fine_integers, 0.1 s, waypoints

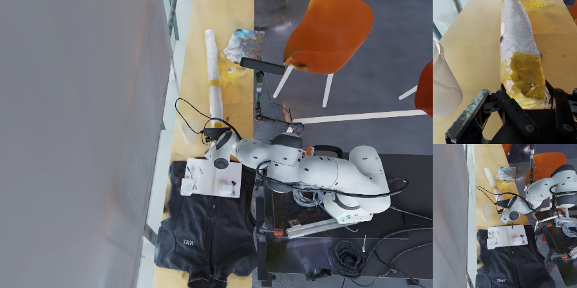R 595 -386 63, 11 -82 -57, -99 -14 1, 56. Camera 528 464 1590, 4 -45 -89, -100 -9 0
59468,-38573,6300,17669,-15366,9227,5606

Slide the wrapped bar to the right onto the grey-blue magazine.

59995,-44550,5300,17281,-15032,9689,1607
